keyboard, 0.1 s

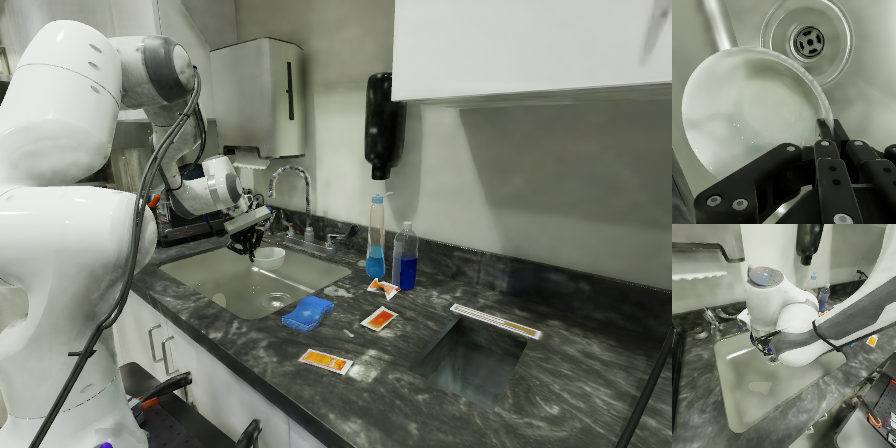R -280 403 1036, 21 96 16, -80 27 -54, 6. Camera 404, 0 27 96, 100 0 0

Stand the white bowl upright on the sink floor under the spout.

> a2 f7 w3 x6
